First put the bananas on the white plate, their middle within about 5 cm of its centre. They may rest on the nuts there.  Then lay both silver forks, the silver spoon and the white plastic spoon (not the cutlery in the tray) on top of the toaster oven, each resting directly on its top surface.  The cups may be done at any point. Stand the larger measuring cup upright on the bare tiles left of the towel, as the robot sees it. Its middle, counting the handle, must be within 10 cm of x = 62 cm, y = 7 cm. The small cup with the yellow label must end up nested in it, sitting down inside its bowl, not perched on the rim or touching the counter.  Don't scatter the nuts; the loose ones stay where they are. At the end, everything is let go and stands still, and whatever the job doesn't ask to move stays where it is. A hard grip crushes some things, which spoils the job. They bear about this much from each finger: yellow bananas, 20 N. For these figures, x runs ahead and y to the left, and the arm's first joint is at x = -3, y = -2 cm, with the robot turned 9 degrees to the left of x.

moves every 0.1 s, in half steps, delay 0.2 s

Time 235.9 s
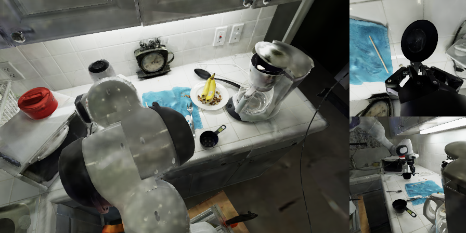C556 R426694383496599516401498485021e476574279

R493510517503504496490
R493508517504504495490
R494508514503504496490
R494510514
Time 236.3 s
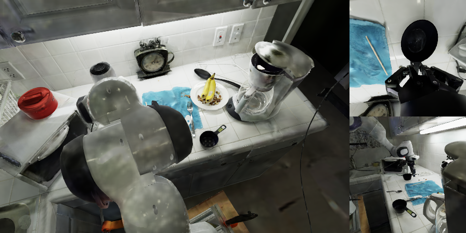C556 R425695384496599516401498485021e475576280

R495510512
R496508509
R498506505
hold
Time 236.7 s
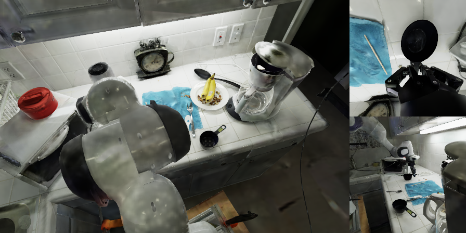C556 R425696385498599517401500487021e475576281

hold
hold
hold
hold
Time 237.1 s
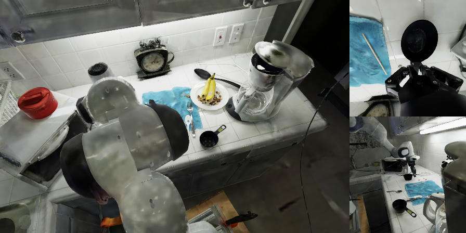C556 R425697386498599517401500487021e474577282

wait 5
R501498497500498500520
R501498497500498500520
R501498497500498500520
R501498497500498500513
R501498497500498500505
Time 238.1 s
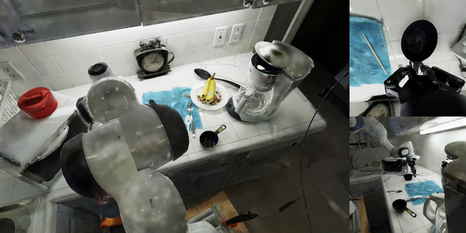C556 R425697386498599517401500487035e474577282

hold
hold
hold
hold
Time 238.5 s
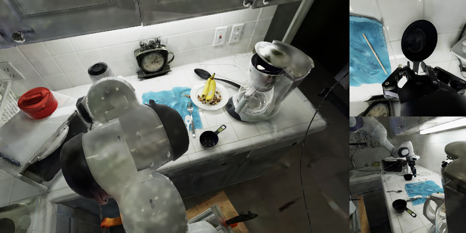C556 R425696386498598517401500487040e474577282

hold
hold
hold
R503482496
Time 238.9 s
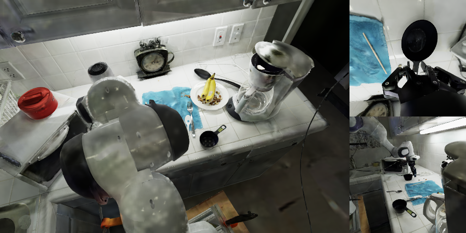C556 R425696386498598517401500486040e475576281

R501462497
R520442490498502501500
R537430481
R582434462493506499486
R618446446491508500486
R649468432487510500488
